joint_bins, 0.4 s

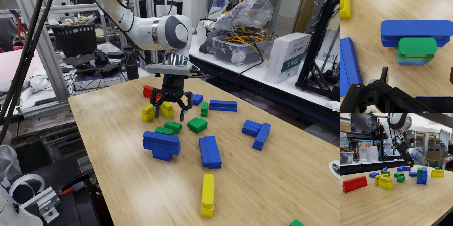R joints 1 29 15 -104 -19 101 -14, 505 78 112, -42 -32 -85, -62 79 0, 88. Camera 224 -390 507, 43 71 -56, 83 -55 -5

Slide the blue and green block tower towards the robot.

128 135 124 112 124 151 132 255
